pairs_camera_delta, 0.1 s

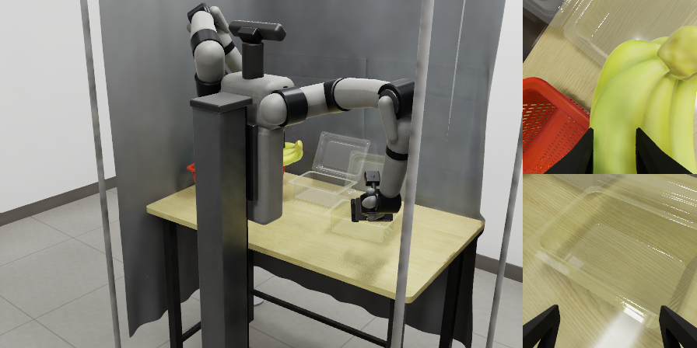R 315 115 1754, -4 19 98, 100 -1 4, 70. L 73 -108 2095, 43 76 49, 4 52 -85, 27. Base. Camera 823, 0 -94 -34

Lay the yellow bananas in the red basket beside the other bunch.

R: position x=+1 y=-1 z=+0 grip=+1 | L: position x=-30 y=-13 z=+33 rotation rx=+0.0 ry=-3.2 rz=-1.5 grip=-7 | base forward=+0 left=+0 turn_left=+0.0
